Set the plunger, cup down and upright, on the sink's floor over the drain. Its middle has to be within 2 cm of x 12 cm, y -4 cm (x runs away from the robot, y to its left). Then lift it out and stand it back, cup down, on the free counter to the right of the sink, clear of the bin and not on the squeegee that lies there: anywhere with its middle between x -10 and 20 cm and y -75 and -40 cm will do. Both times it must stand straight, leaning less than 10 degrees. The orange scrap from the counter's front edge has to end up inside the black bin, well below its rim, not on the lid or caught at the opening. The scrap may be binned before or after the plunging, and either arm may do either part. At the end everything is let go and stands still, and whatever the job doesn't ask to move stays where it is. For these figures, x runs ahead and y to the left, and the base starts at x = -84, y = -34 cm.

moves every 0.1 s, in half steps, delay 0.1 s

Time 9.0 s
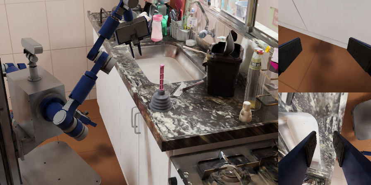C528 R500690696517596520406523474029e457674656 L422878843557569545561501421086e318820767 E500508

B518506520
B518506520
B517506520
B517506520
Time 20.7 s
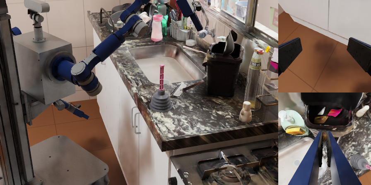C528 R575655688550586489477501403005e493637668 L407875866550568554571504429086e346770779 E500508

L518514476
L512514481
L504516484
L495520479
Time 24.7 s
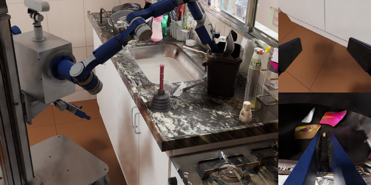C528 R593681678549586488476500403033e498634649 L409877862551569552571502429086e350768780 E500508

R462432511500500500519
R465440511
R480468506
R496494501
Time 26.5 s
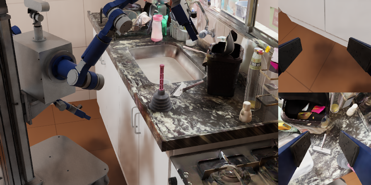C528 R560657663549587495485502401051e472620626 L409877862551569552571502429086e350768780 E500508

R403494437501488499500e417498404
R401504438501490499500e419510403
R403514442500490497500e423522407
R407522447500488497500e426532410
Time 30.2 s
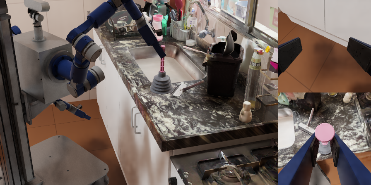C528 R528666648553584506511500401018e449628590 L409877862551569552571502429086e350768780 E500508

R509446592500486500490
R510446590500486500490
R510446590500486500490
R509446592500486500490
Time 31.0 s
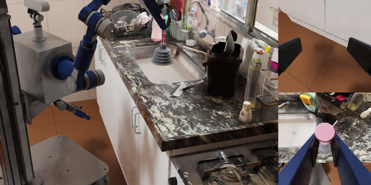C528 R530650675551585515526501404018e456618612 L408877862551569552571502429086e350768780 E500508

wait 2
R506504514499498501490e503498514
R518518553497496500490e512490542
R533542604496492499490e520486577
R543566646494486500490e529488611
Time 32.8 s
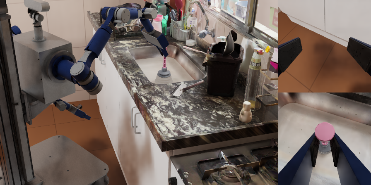C528 R540721769544585530556500417018e471637686 L409877862551569552571502429086e350768780 E500508

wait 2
R500506500
R500508500
R500506500
R500506500
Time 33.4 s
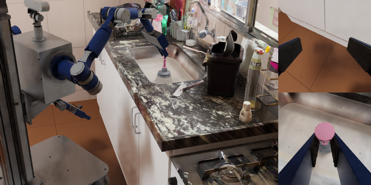C528 R540722770544585530556500417018e471637686 L409877862551569552571502429086e350768780 E500508

R500508500
R500508500
R500508500
R500508500
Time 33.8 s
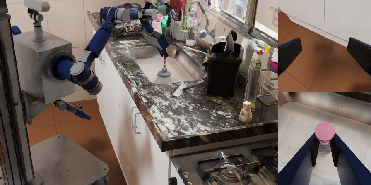C528 R540723770544585530556500417018e472637686 L409877862551569552571502429086e350768780 E500508

R499508499
R500500500
R500500500
hold
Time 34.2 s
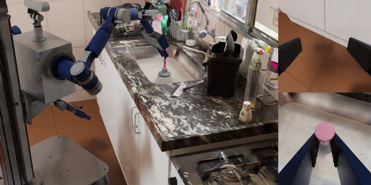C528 R540723770544584530556500417018e472637686 L409877862551569552571502429086e350768780 E500508

hold
R500502500500500500518
R500502500500500500518
R500502500500500500507
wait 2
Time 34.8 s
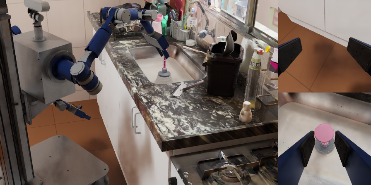C528 R540723770544584530556500417036e472637686 L409877862551569552571502429086e350768780 E500508

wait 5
R500500500500500500464
R500500500500500500464
R500500500500500500482
R500500500500500500482
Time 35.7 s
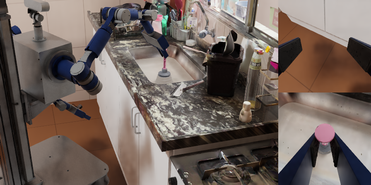C528 R540723770544584530556500417018e471637686 L409877862551569552571502429086e350768780 E500508

R500502500500500500482
R499456499
R499408499
R498400479501502499490
R495410456500506500490
R492424434500508500490
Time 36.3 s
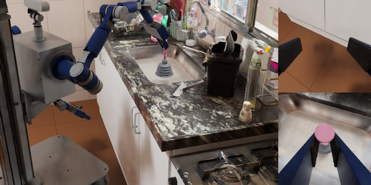C528 R539705764544585528554500416018e468631679 L409877862551569552571502429086e350768780 E500508

R490438418501510499490
R488442411501512499490
R487442413500510500490
R487440413500510500490
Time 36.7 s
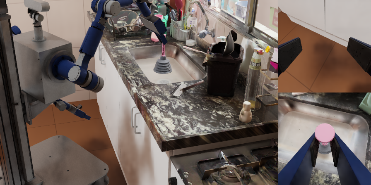C528 R536694748546585526549500413018e461623668 L409877862551569552571502429086e350768780 E500508

R488442411501512499490
R487442413501510499490
R487442413500510500490
R490442412500512500490
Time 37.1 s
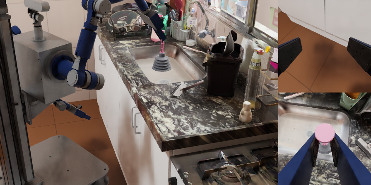C528 R533682729548585522541500409018e453617655 L409877862551569552571502429086e350768780 E500508

R490442412501510499490
R487442413501510499490
R487442413500512500490
R487444413500510500490
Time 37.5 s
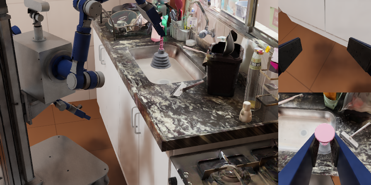C528 R530668707550585517532500405018e445615641 L409877862551569552571502429086e350768780 E500508

R487444413501510499490
R493468449501506499490
R498492490
hold
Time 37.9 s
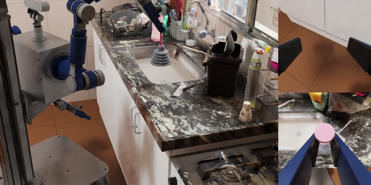C528 R529660695552584514527500404018e442614634 L409877862551569552571502429086e350768780 E500508

hold
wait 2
R508502477500504500490e498502490
R529508417500514497490e495504459
R545522349500524494490e488510420
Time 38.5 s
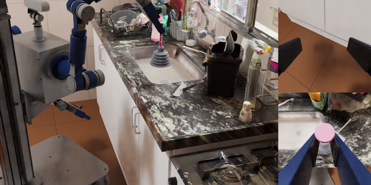C528 R531661691552584513525500403018e441615631 L409877862551569552571502429086e350768780 E500508

R545546307500528497490e484520393
R533572299500526500490e484532379
R515592320501520501490e484542379
R500600359501512504490e487548390
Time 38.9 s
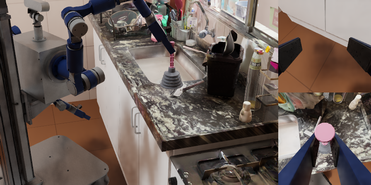C528 R539676646555583502504499400018e438621608 L408877862551569552571502429086e350768780 E500508

R494588405501504504490e493544415
R494556452e496530449
R497520486e498512482
R501504499
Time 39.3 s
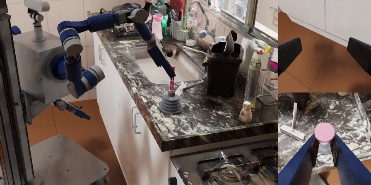C528 R538689633553585501502500400018e437627594 L408877862551569552571502429086e350768780 E500508

hold
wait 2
R500504500
R500508500
R500506500
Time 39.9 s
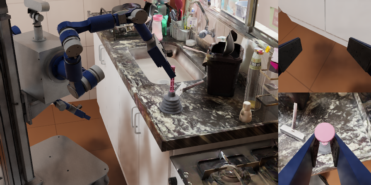C528 R538690634553585501503500400018e437627594 L408877862551569552571502429086e350768780 E500508

R500506500
R500506500
R500508500
R500508500
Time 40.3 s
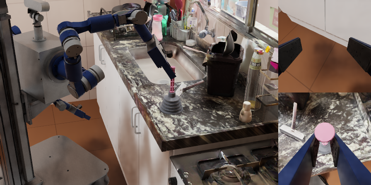C528 R539690634554584501503500400018e437627594 L408877862551569552571502429086e350768780 E500508

R500500500
R500500500
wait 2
R500502500500500500526
R500502500500500500526
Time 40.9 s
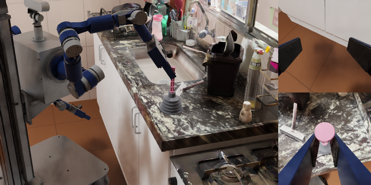C528 R539690634554584501502500400031e436627593 L408877862551569552571502429086e350768780 E500508

R500502500500500500512
hold
hold
hold
R484474499500500500516
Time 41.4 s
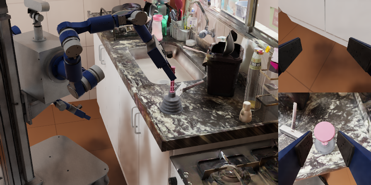C528 R539690634554584501502500400043e435628594 L408877862551569552571502429086e350768780 E500508

R467450499500500500516
R456430499
R448418500
R446412501
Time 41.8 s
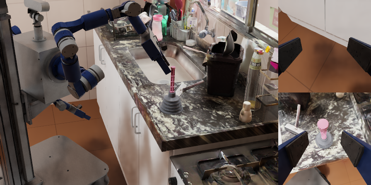C528 R531679633553585501502500400059e431628594 L408877862551569552571502429086e350768780 E500508

R448412500
R470452499
R493492502
hold
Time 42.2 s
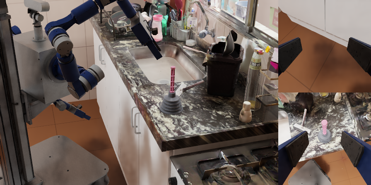C528 R523665633554584501502500400059e426628597 L408877862551569552571502429086e350768780 E500508

hold
hold
hold
hold
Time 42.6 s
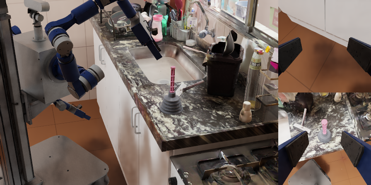C528 R523665633554584501502500400059e426628597 L408877862551569552571502429086e350768780 E500508

hold
hold
hold
hold
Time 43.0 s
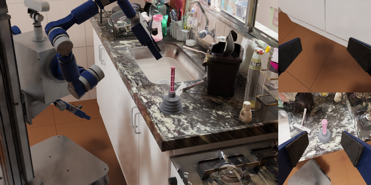C528 R523665633554584501502500400059e426628597 L408877862551569552571502429086e350768780 E500508

hold
hold
hold
hold
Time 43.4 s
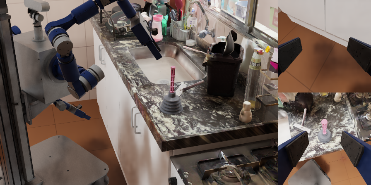C528 R523665633554584501502500400059e426628597 L408877862551569552571502429086e350768780 E500508

done
